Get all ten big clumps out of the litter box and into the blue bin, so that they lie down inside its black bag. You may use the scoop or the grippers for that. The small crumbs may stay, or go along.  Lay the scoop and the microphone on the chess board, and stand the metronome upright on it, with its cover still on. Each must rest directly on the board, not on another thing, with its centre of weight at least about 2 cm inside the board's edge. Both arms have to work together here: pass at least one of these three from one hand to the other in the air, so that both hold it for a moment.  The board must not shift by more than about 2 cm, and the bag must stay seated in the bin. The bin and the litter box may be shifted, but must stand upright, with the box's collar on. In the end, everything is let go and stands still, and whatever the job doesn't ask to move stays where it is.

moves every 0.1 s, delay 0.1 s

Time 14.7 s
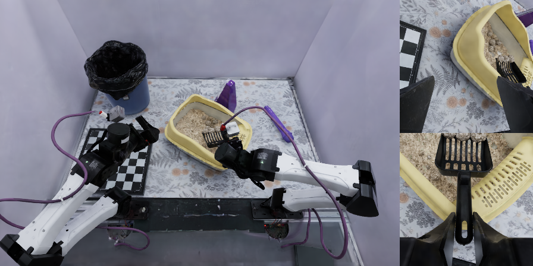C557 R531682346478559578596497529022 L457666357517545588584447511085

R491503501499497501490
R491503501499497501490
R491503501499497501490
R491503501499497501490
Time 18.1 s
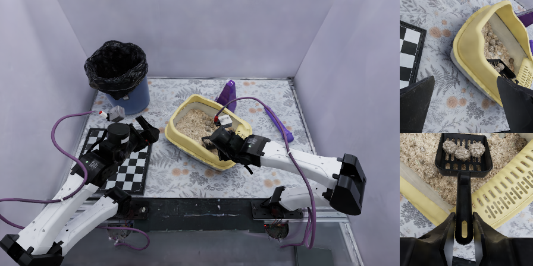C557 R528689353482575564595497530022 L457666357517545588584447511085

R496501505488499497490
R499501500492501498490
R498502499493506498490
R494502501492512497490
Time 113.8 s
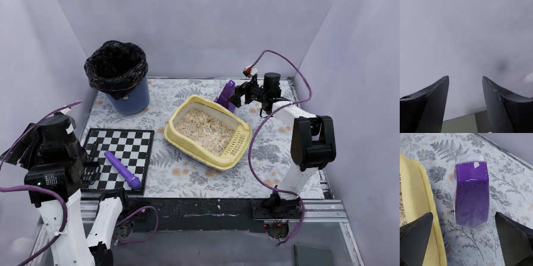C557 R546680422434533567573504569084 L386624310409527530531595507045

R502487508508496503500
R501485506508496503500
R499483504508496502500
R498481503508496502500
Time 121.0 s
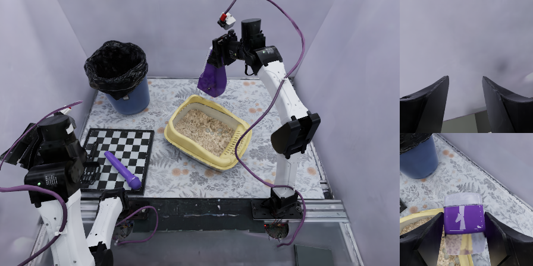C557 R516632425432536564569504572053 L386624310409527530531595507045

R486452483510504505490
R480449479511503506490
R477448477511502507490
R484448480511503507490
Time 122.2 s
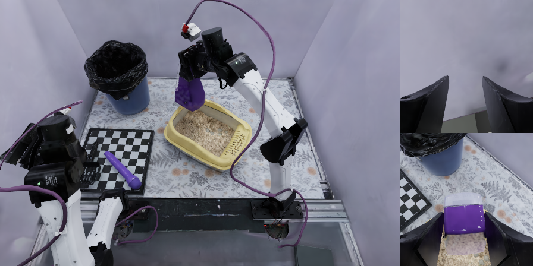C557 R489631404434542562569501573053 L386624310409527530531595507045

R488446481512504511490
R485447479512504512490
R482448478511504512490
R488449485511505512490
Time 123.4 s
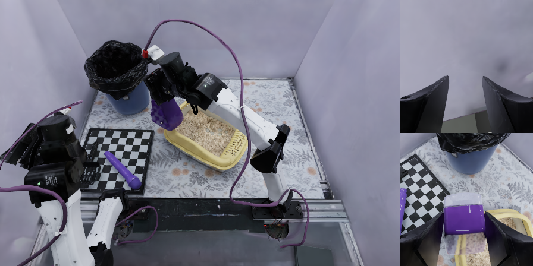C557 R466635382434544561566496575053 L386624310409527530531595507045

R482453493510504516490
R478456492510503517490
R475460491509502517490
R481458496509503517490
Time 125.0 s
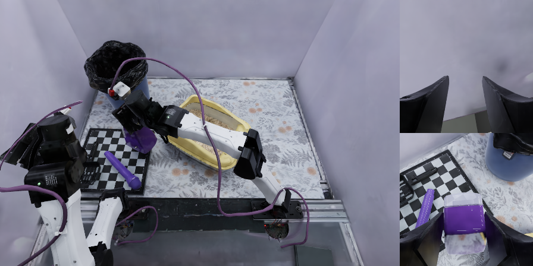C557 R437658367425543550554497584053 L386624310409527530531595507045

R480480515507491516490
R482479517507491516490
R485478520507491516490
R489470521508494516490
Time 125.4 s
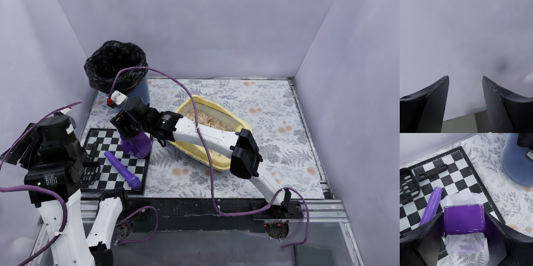C557 R432667366419542541545500589053 L386624310409527530531595507045

R490467520508495515490
R491463518508496515490
R490461516508495516490
R491461516508496516490
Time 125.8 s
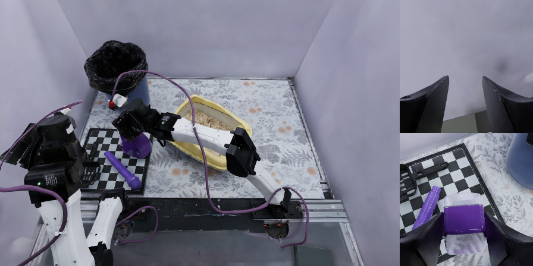C557 R429673368417542537541501591053 L386624310409527530531595507045

R492460517508496515490
R494461518507497515490
R494461518507498514490
R495462518507498514490
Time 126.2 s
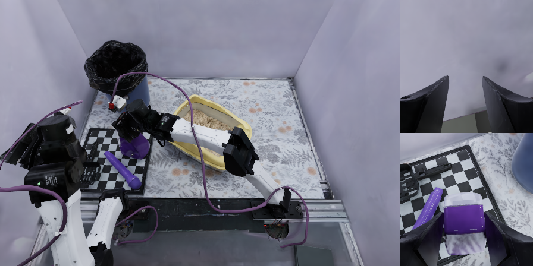C557 R428675368415541534537501593053 L386624310409527530531595507045

R495463518507498513490
R496463517507499513490
R498463516506499512490
R499463515506500511490
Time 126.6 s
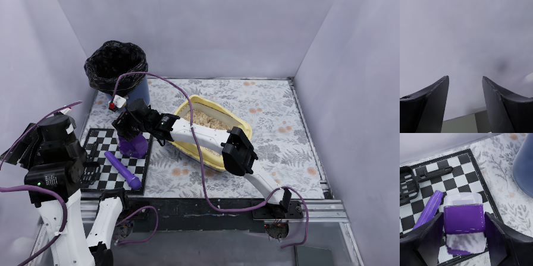C557 R426675369413538532535501594053 L386624310409527530531595507045

R500463515506500511490
R500463515506501511490
R500463515506501511490
R499463514506501511490
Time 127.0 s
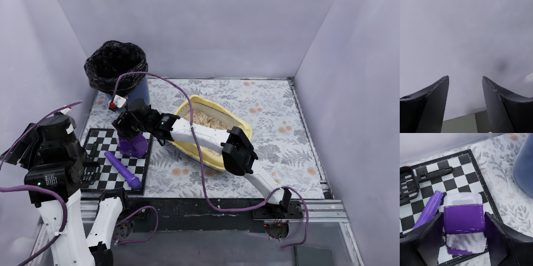C557 R427675370413538532535501594053 L386624310409527530531595507045

R498465511505501510490
R497467506505500509490
R496471500504499508490
R496474496503499507490
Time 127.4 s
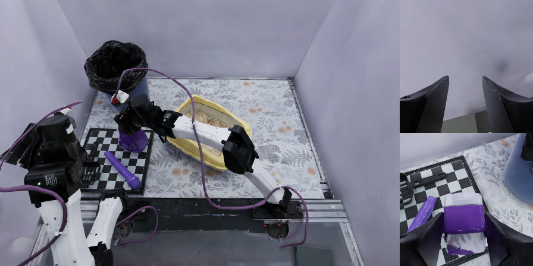C557 R427672374412534534537501593053 L386624310409527530531595507045

R497478496502499505490
R499482496501499503490
R501485497
R502486498
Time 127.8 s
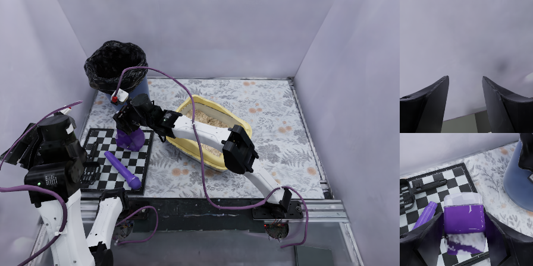C557 R426670374411530534536500593053 L386624310409527530531595507045

R502486498
R502486499
R502488499
R501492499
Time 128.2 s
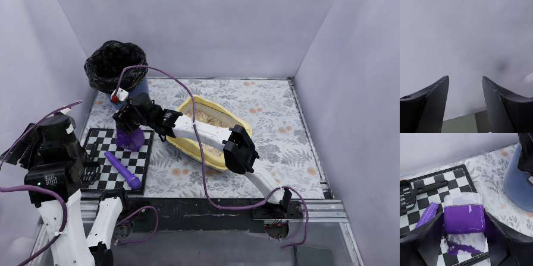C557 R426667374411529534536500593053 L386624310409527530531595507045

R501499500
R501505500
R500509500
R500509500
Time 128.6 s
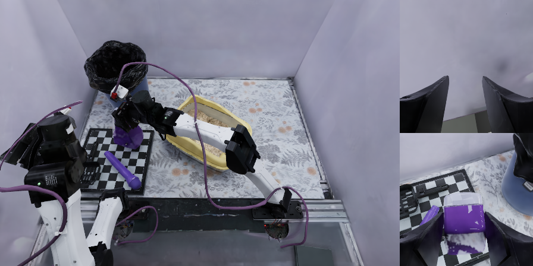C557 R426665373410528534536500593053 L386624310409527530531595507045

R500508500
R499507501
R499506501
R499506500
R499506500
R499505501
R498510501501500501490
R497514502501500503490
R497522501
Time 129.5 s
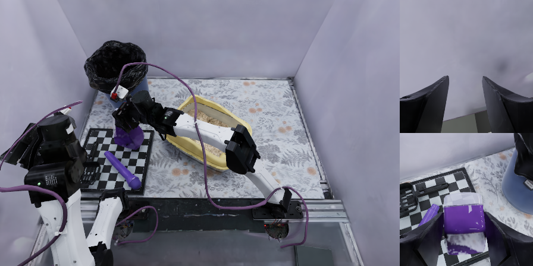C557 R426665373410528534536500593053 L386624310409527530531595507045

R499528501501501501490
R500528500500500500490
R501526500500500500490
R499516500
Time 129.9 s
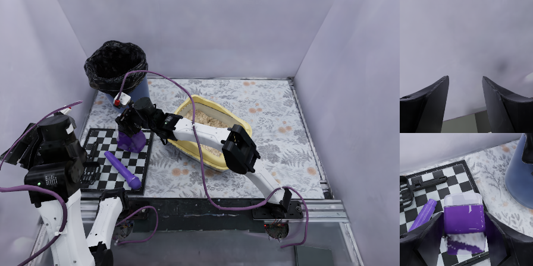C557 R427674373411530534536500593053 L386624310409527530531595507045

R499510500
R499507500501500501530
R500507500501500500530
R500508500500500500528
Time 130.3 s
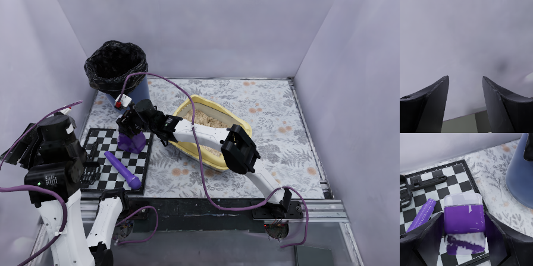C557 R426672374409523535536500593079 L386624310409527530531595507045

R504522498497501495500
R505538498495501490500
R505546498494501488500
R505543497494500489500
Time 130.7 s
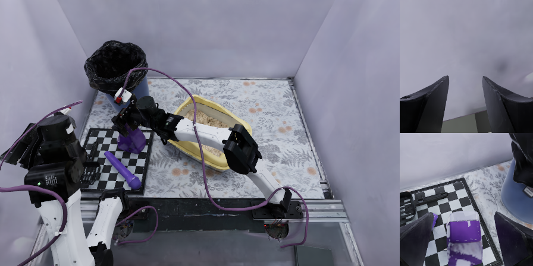C557 R425666374408518535536499593082 L386624310409527530531595507045

R511529495495500491500
R516512492497500493500
R523494490498500496500
R528468488
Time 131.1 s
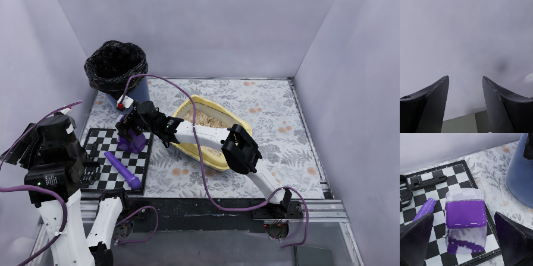C557 R429679372411531534536501593082 L386624310409527530531595507045

R529450488502500504500
R526447490503500505500
R521461492502500504500
R517478494
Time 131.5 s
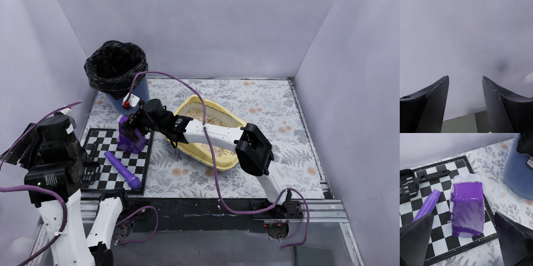C557 R437666368410527534536500593082 L386624310409527530531595507045

R515491496
R513494496
R512489497
R510484498
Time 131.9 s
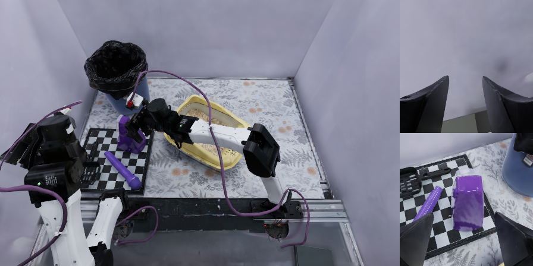C557 R441667366411530534536500593082 L386624310409527530531595507045

R511480498
R513479498
R511483499
R508485501
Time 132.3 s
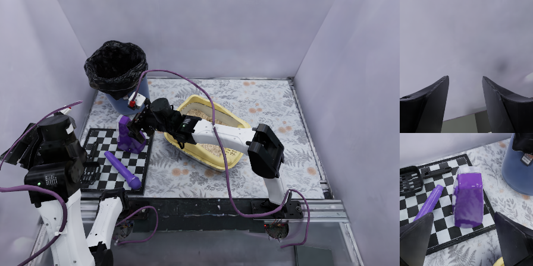C557 R442664365410529534535500594082 L386624310409527530531595507045

R505489502
R504493503
R504493503
R504493503
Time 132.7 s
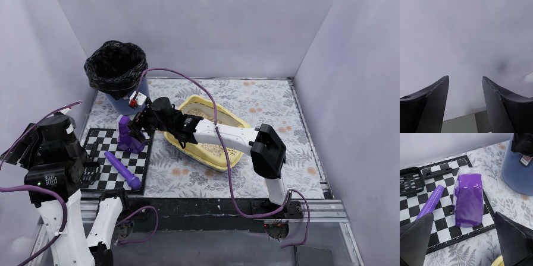C557 R443663365410528534535500594082 L386624310409527530531595507045

R503493501
R502494500
R500497499
hold
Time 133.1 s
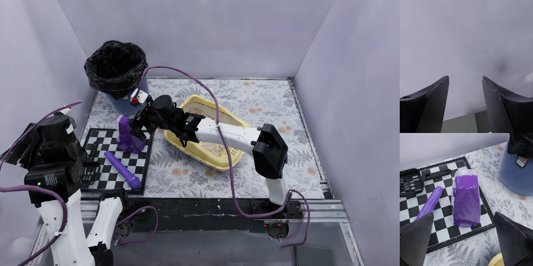C557 R444661366410527534536500593082 L386624310409527530531595507045

R499502500
R499503500
R499503500
R499502500
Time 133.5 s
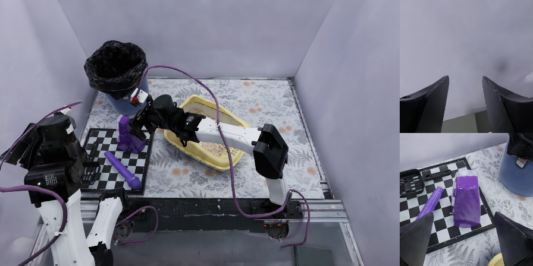C557 R444661366410527534536500593082 L386624310409527530531595507045

R499502500
R499502500
R499502500
R499502500
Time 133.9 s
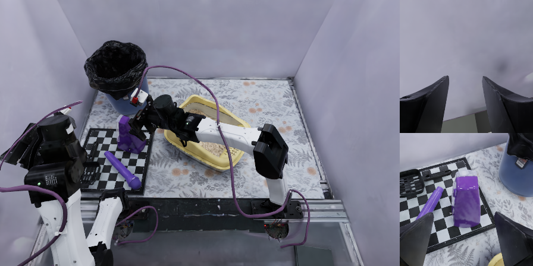C557 R444661366410527534536500593082 L386624310409527530531595507045

R499502500
R499502500
R499502500
R499502500
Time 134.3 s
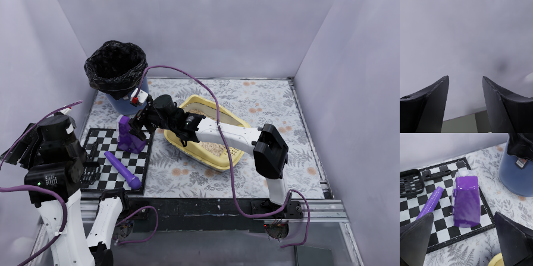C557 R444661366410527534536500593082 L386624310409527530531595507045

R499502500
R499502500
R499502500
done
